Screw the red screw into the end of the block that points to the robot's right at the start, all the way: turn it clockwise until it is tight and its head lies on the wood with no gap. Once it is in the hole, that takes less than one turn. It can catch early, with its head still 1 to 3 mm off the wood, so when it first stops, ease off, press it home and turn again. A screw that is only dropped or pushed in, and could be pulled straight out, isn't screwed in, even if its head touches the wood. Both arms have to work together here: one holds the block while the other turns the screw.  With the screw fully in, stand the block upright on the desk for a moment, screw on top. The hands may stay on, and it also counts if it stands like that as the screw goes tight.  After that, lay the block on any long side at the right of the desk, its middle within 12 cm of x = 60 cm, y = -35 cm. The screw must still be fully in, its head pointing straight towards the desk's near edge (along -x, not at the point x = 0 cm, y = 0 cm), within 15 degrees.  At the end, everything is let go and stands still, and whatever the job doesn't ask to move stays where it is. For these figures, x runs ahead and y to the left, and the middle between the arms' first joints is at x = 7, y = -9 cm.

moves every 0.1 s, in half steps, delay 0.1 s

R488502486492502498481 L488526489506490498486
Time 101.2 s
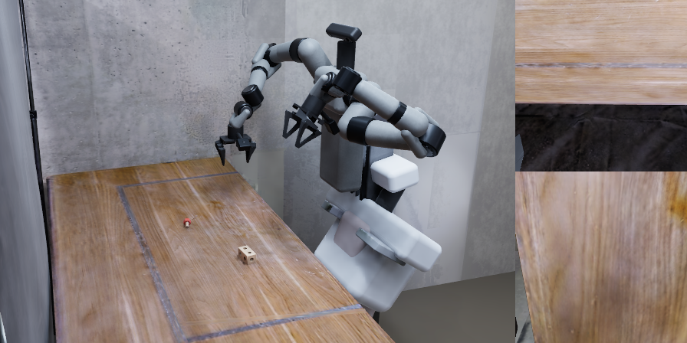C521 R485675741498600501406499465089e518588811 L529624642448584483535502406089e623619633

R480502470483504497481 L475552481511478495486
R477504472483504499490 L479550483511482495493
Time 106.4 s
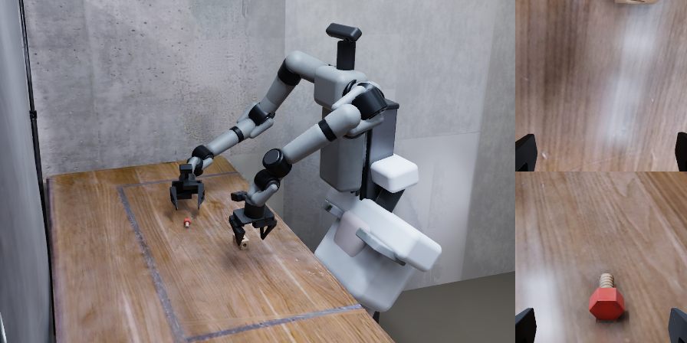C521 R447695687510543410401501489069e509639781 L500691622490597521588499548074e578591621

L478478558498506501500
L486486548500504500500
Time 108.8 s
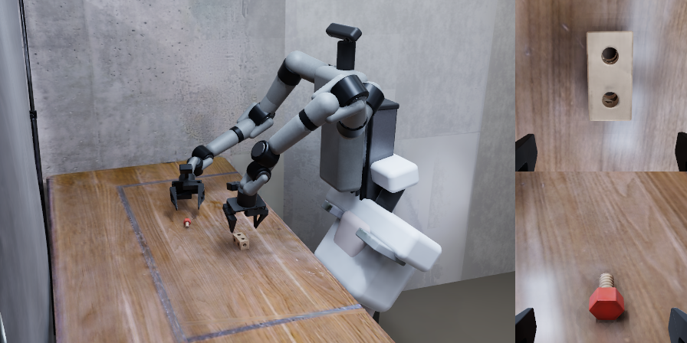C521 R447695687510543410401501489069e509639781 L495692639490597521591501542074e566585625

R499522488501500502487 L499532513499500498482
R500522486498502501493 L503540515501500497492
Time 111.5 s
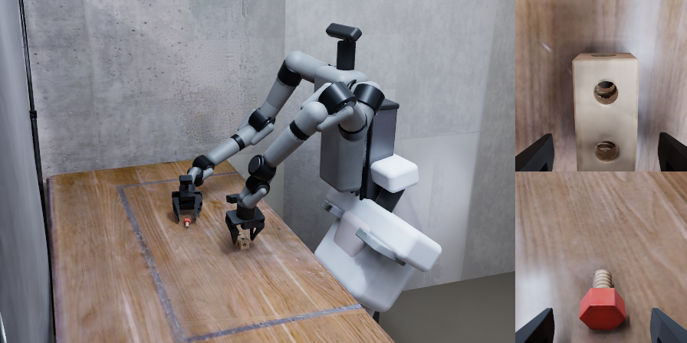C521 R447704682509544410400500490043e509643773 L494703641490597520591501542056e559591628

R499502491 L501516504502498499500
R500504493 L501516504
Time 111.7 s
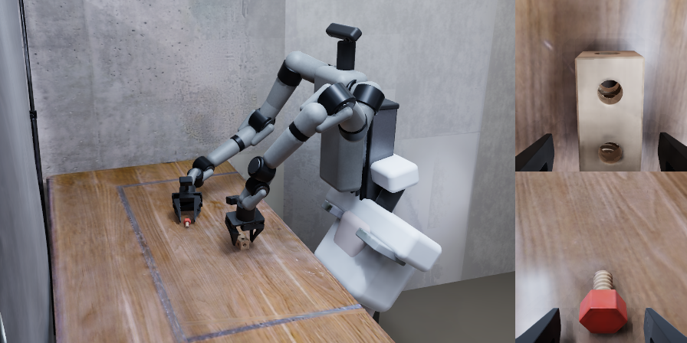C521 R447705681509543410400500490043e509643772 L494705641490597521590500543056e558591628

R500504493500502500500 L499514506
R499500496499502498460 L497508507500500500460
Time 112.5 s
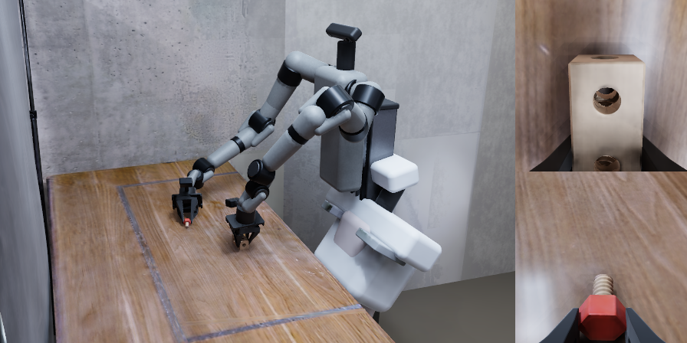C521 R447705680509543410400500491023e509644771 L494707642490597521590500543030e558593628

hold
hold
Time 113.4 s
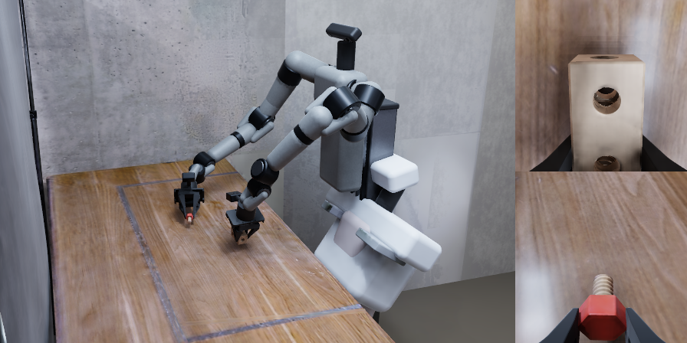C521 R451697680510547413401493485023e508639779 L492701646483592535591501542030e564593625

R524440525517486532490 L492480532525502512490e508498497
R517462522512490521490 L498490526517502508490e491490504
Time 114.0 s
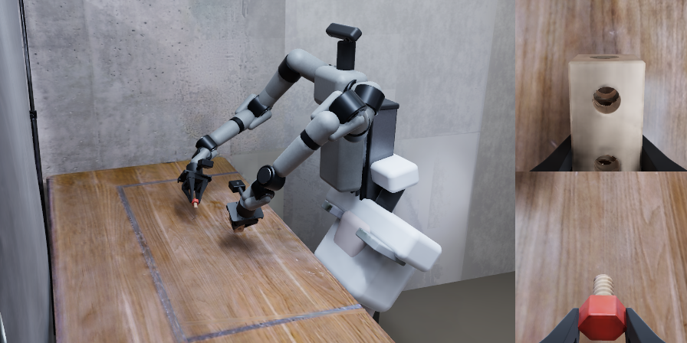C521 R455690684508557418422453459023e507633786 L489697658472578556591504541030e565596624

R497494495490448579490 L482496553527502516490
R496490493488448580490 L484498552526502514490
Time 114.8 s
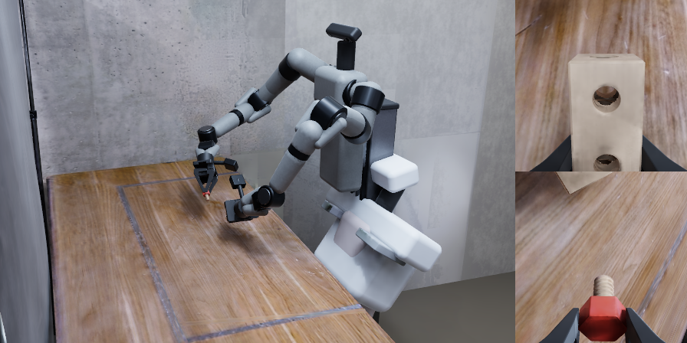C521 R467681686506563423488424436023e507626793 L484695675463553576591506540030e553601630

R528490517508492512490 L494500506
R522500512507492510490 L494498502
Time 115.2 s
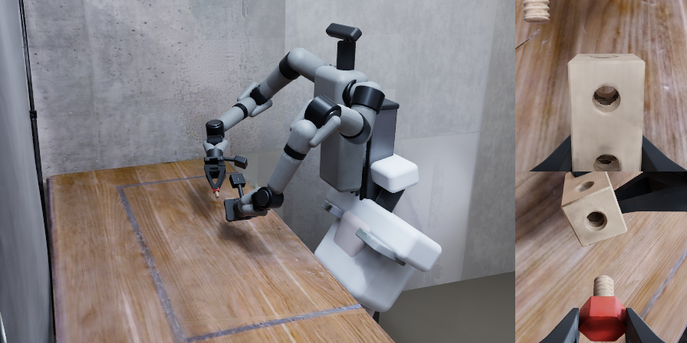C521 R473680688506567426498426432023e509623797 L484696676463552577592506540030e550601632

R520502501506494508490 L497496495
R514504503504494507490 L497496495
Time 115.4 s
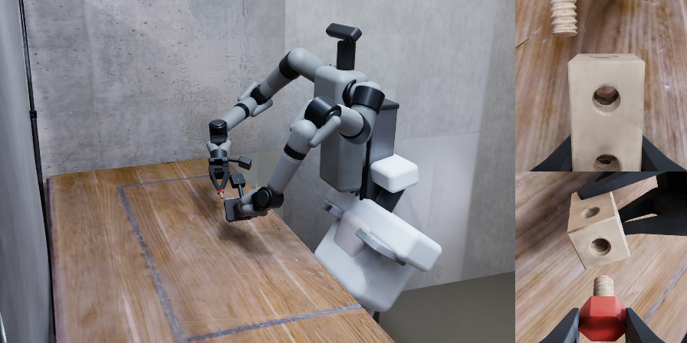C521 R475680688506569428501427431023e509623798 L484696676463552577592506540030e550601632

R513506501504496507490
R513504501503496505490
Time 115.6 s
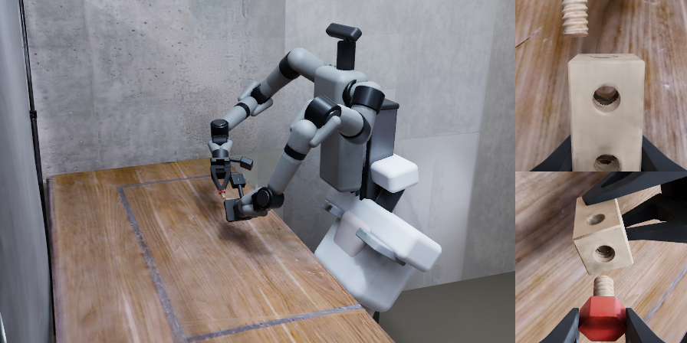C521 R476681688505570428504428431023e509623798 L484696676463552577591506540030e550601632

R513502501505496504490
R511506505505496504490
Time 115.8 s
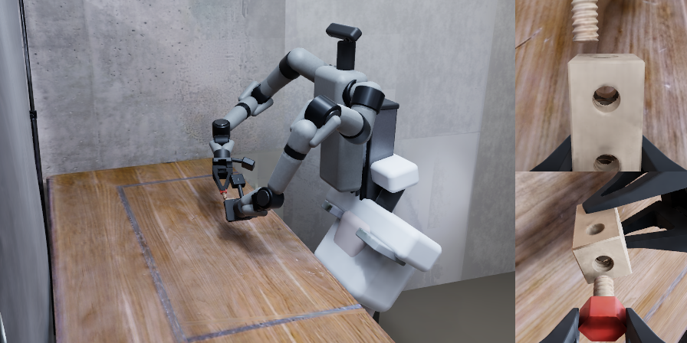C521 R478681688505570429505429430023e509623798 L484695676463552577591506540030e550601632

R511502502503496505490
R507502503
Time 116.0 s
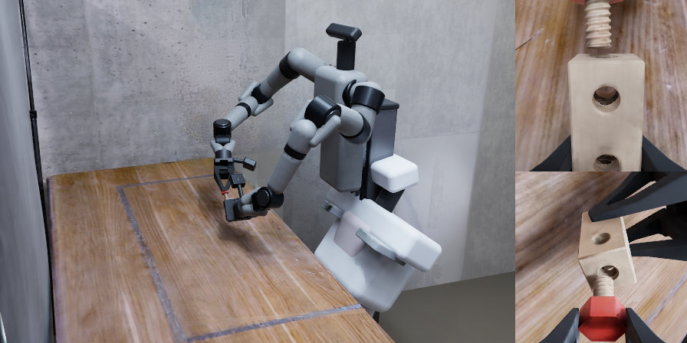C521 R479681688505571430507429430023e509622798 L484695676463552577591506540030e550600632

R504502502
R501502504
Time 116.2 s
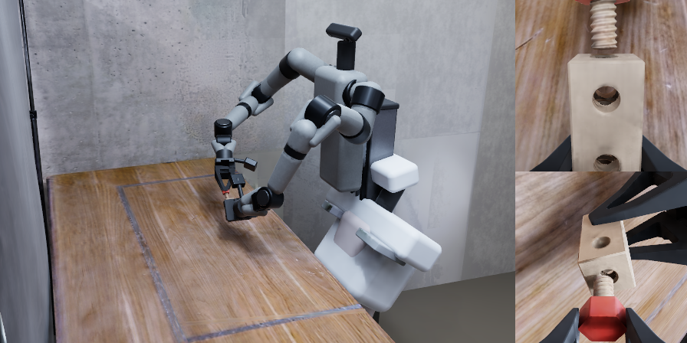C521 R479681687505571430507429430023e509622798 L484695676463552577591506540030e550600632

R501502504
hold
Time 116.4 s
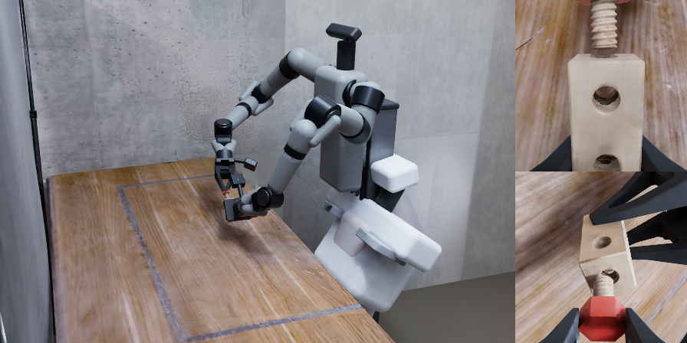C521 R479681688505571430507430429023e509622798 L484695676463552577591506540030e550600632

hold
hold
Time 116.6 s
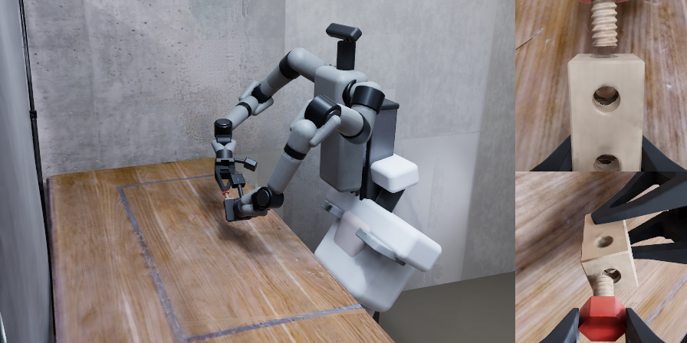C521 R479681688505571430507430429023e509622799 L484695675463552577591506540030e550600632

R502504496503498501490
R504504492504500502490
R506500487504500502490
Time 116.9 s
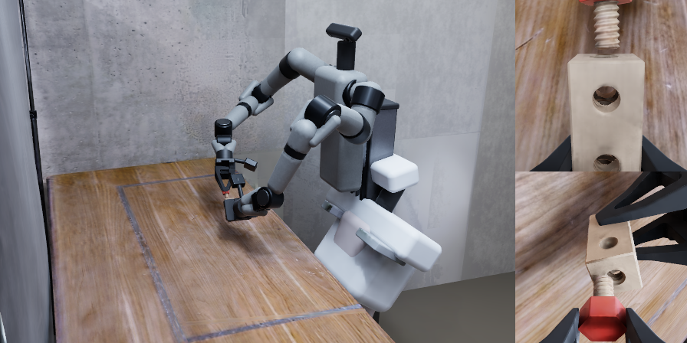C521 R479682688504573431508431428023e509622798 L484695675463552577591506540030e550600632

R506500484504500502490
R506498487
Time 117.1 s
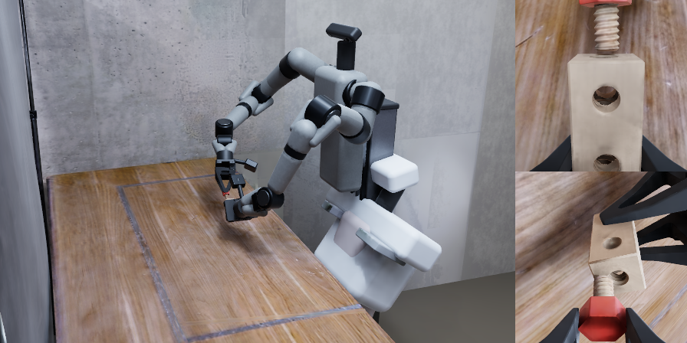C521 R479682687503574433508433426023e509622798 L484696675463553576591506540030e550600632

R506500491
R507502496 L499498503
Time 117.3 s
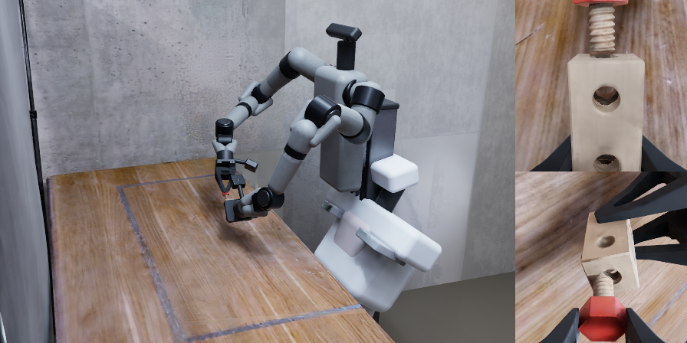C521 R479682686503574433509433427023e509622797 L484696675463553576591506540030e550600632

R505502497 L501498504
R503504498
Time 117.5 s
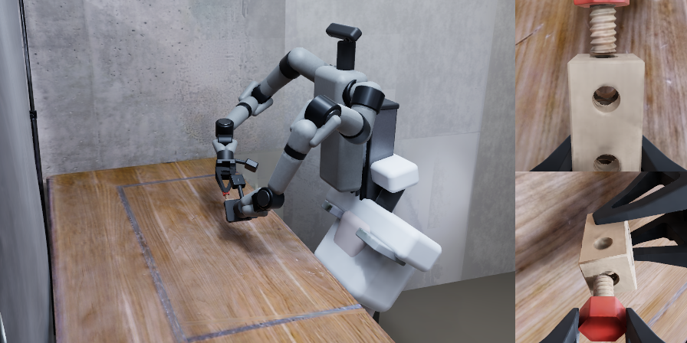C521 R479682686503574433509433427023e509622797 L484696675463553576591506540030e550600632

R503504498
R503502498
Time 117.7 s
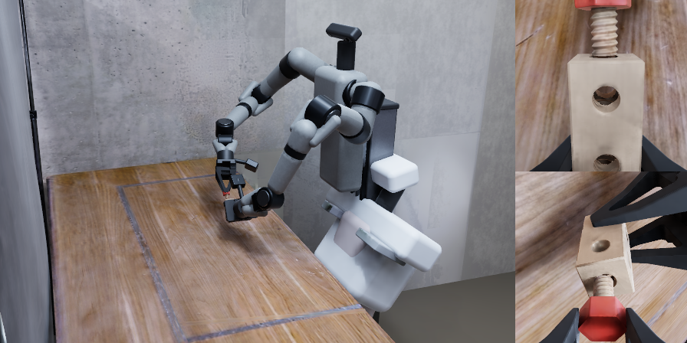C521 R480682686503574432509432427023e509622797 L484696675463553576591506540030e550600632

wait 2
R502500496
R502496492
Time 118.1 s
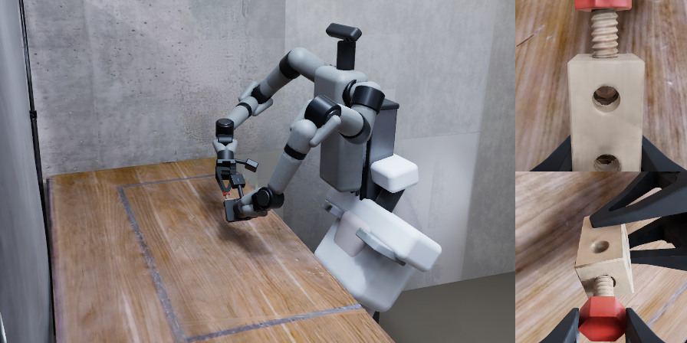C521 R480681686503574433509433427023e508622797 L484696675462552576591506541030e550600632

R502496492
R503496493
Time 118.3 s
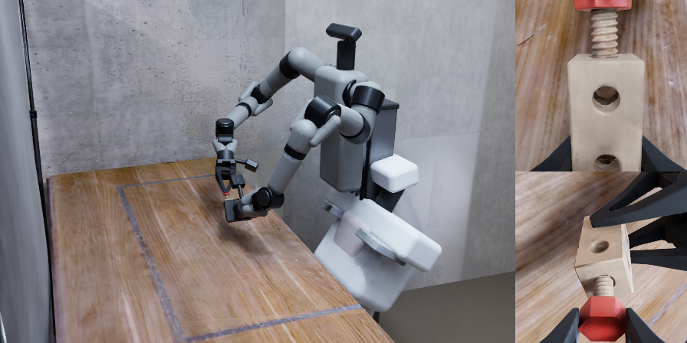C521 R479681685503574433509433426023e508622797 L484696675462553576591506541030e550600632

R501496494
R501496494
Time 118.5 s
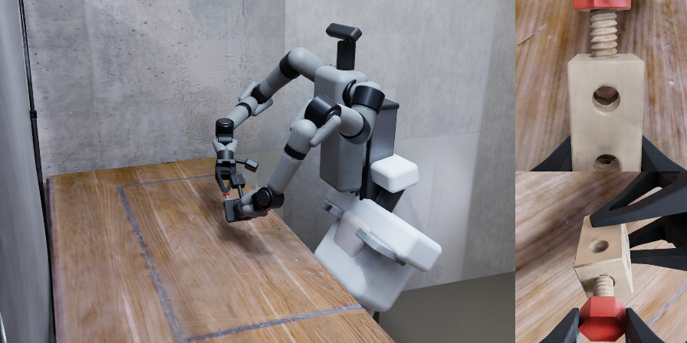C521 R479681685503574433509433426023e508622797 L484696675462553576591506541030e550600632

R501498494
R501498494
R502496496
R502496496
R502498496
R502498496
R502498496
R502498496
R502498496
R503496493
R503496493
R501498494
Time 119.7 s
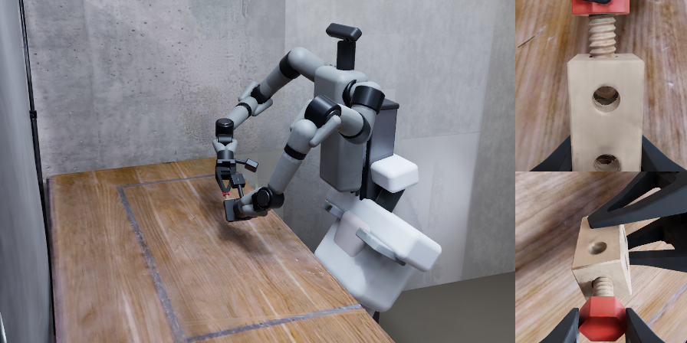C521 R480682685504574433509433426023e508623796 L483694677462550578591507540030e550600632

R496496498 L501512487
R496494498 L502510489
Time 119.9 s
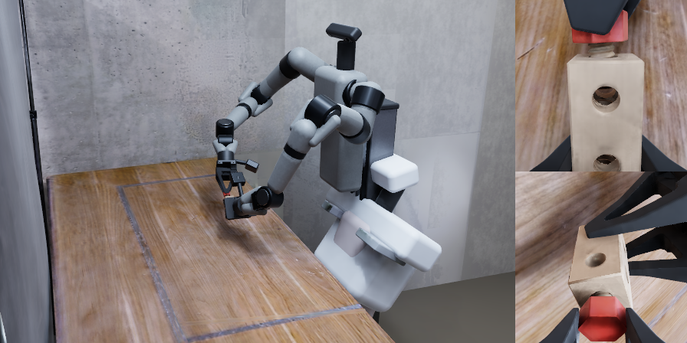C521 R480682685504574433509433426023e508623796 L483694677462551578591507540030e550600632

R497494499 L502510492
R497494499 L502508492
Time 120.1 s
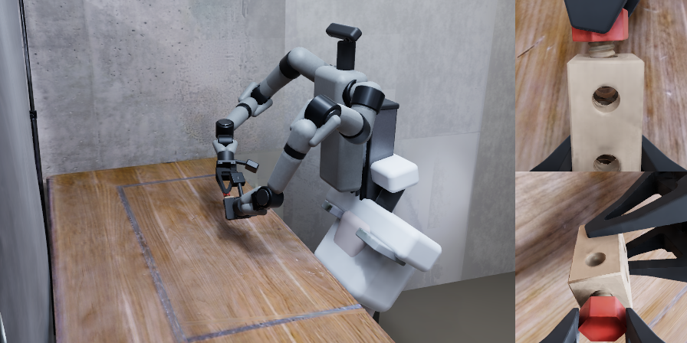C521 R480682685504574433509433426023e508623796 L483695676462551577591507540030e550600632

R496496501 L501504494
R496496501
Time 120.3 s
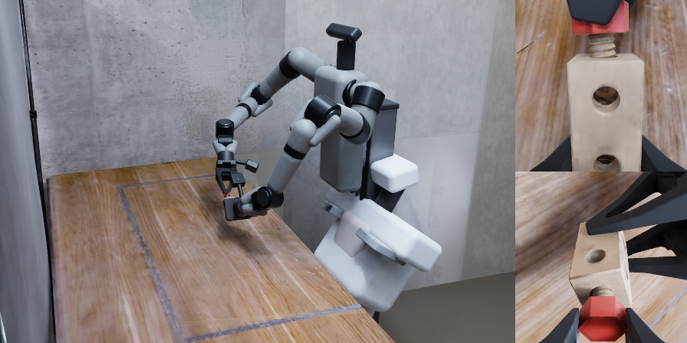C521 R480682685504574433509433426023e508623796 L484695676462552577591507540030e550600632

hold
hold
hold
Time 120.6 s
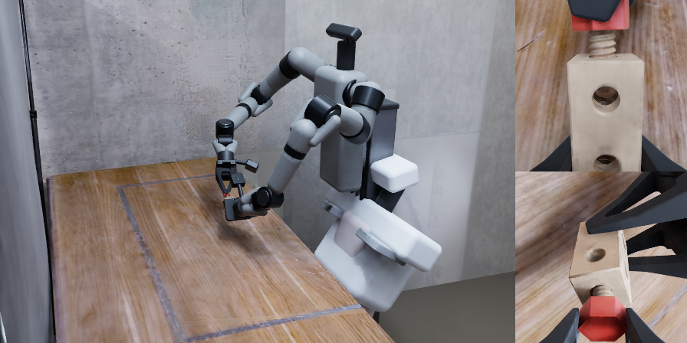C521 R480682685504574433509433426023e508623796 L484695675462552577591507540030e550600632

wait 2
R503508493
R505516489
R508512490
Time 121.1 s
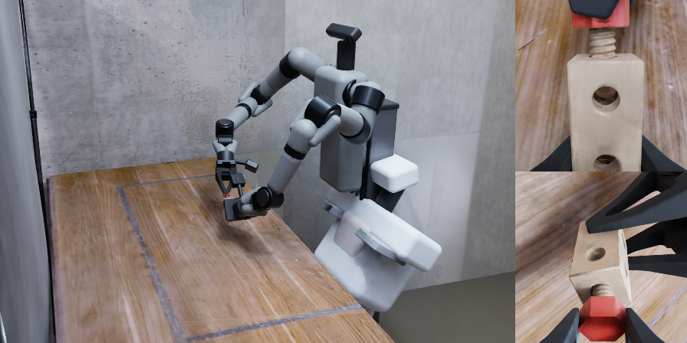C521 R480682684504574433509433426023e508623796 L483695675462552577591507540030e550600632

R508512490
R508514490
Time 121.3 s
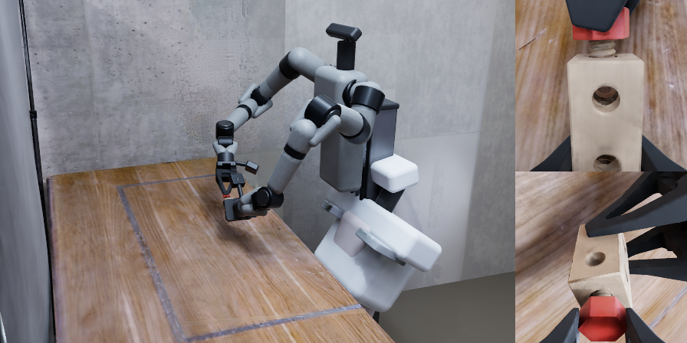C521 R480683683503574433509433426023e508624795 L483695675462552577591507540030e550600632

R509516489
R511516491
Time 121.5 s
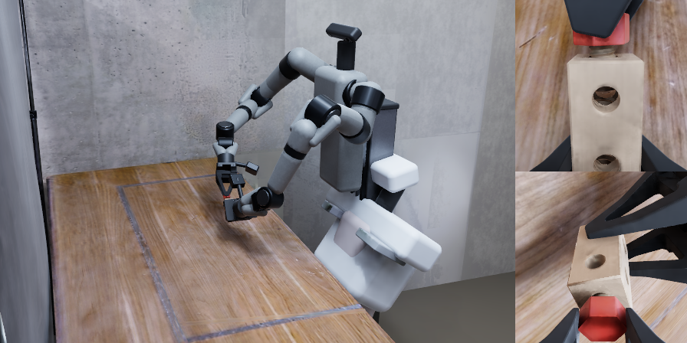C521 R480684682503574433509433426023e508625795 L484696674462553576591507541030e550600632

R508512494505510489490 L499498506
R508510497512520478490 L499496506
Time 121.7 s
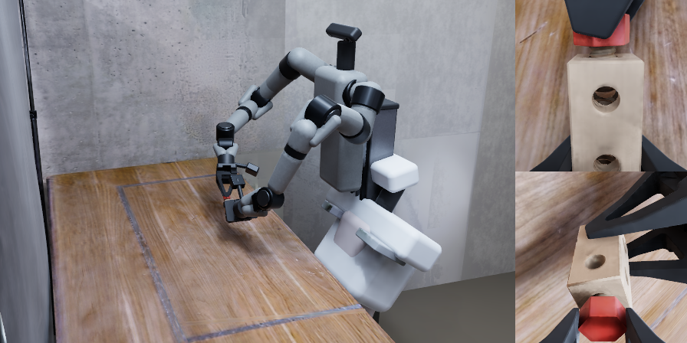C521 R480684682503574433505433426023e508625794 L483696674462553576591507541030e550600632

R507510500517534465490 L500496507
R507508500520542458490 L500496507
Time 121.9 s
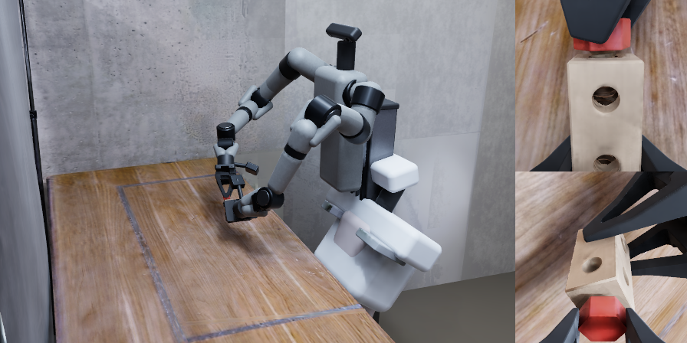C521 R480684682505577436487437423023e508626794 L483696674462553576591507541030e550600632

R506510501519546456490 L500498507
R507508500518546455490 L502498506
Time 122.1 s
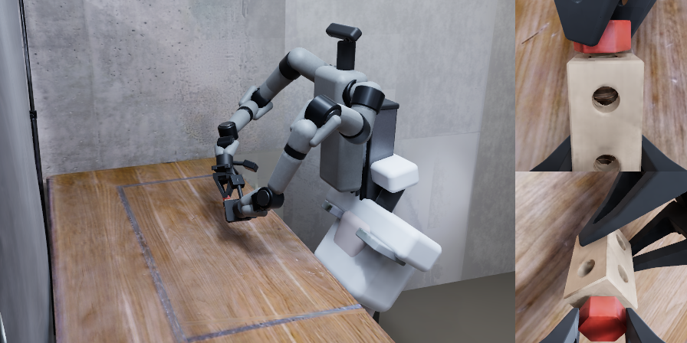C521 R480684682506580440465446424023e508626794 L483695674462553576591507541030e550600632

R509508499518548455490 L502500503
R507508500518548455490
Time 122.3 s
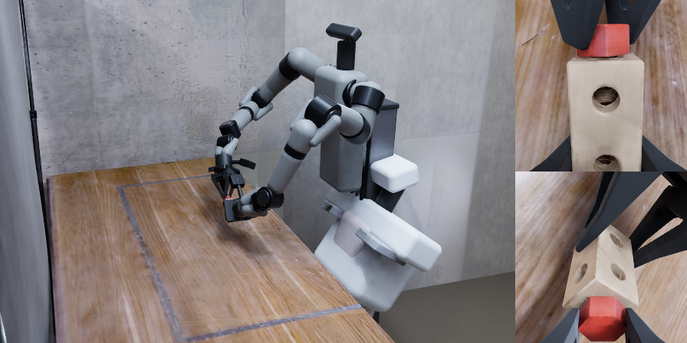C521 R480684682509582444443458429023e508627793 L483695675462552576591507541030e550600632

R507508500517546453490
R506506498517548453490
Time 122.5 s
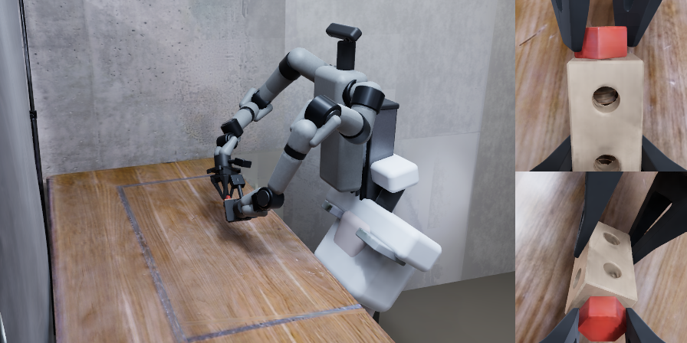C521 R481685682514584447425474439023e508628791 L484696675462552576591506541030e550600632

R505506497518548455490
R505504497518548455490
